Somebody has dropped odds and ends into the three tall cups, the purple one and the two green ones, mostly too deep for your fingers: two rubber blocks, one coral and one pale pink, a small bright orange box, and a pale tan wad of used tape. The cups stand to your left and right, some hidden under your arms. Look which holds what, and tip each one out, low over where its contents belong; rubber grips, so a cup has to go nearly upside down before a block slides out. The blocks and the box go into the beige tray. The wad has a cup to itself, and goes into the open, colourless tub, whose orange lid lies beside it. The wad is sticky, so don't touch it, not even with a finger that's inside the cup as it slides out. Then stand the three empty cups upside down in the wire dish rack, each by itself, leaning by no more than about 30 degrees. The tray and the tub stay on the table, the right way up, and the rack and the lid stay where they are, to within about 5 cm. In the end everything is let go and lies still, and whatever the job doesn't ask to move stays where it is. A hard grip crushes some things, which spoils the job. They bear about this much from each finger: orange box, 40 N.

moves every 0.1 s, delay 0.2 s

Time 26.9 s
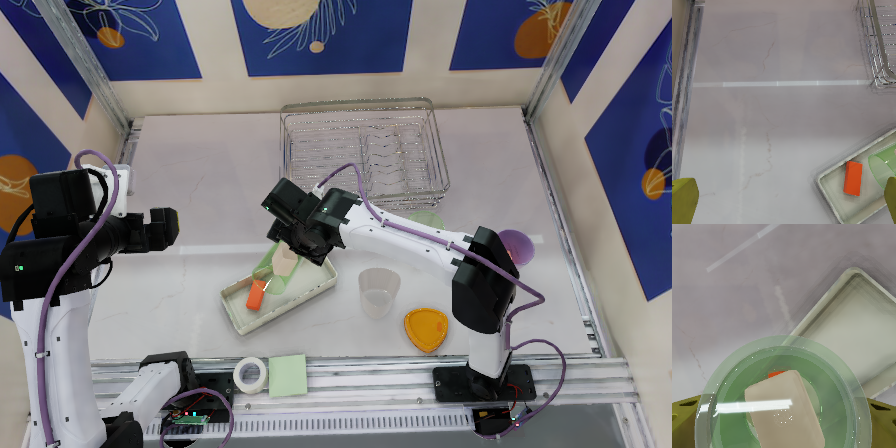C561 R474706356470589535587540472066 L417663344500574567600499501092

R506475501527493471490
R504470497526493471490
R503466494526492472490
R502466493523493477490
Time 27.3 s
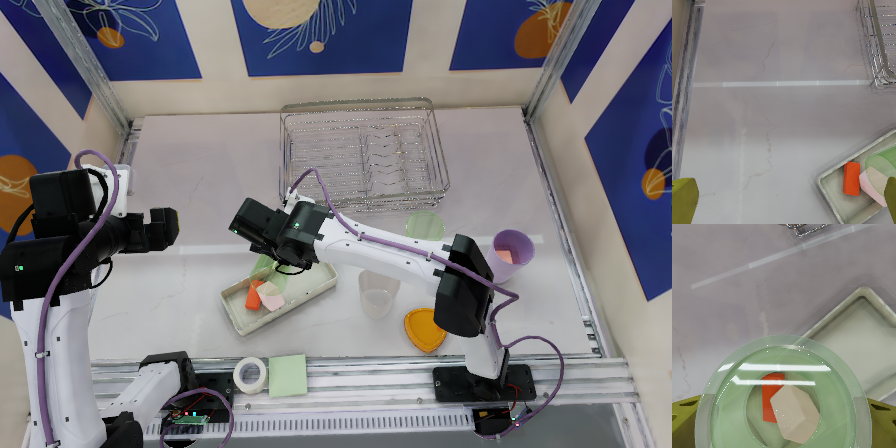C561 R468701351481585550595529488066 L417663344500574567600499501092

R502468492520494481490
R509477501516497484490
R515484508513500486490
R521491513511502487490
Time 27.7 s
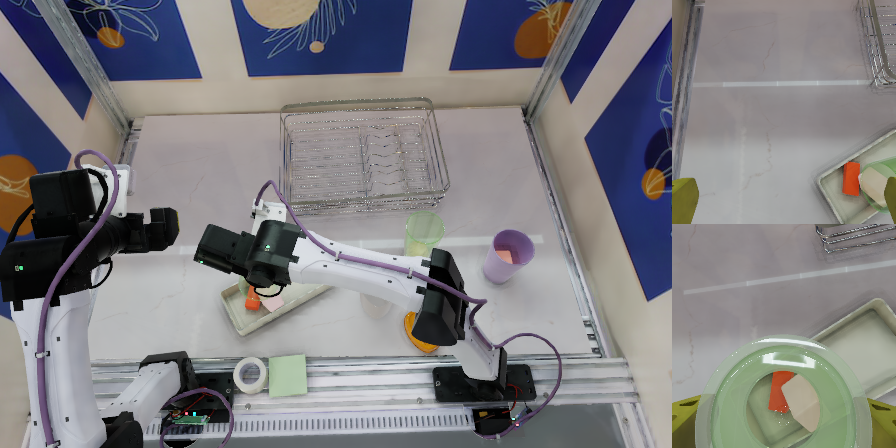C561 R460693344482579559598522501066 L417663344500574567600499501092

R520491514510502489490
R517491514510502490490
R517491514510502490490
R515491513509502492490
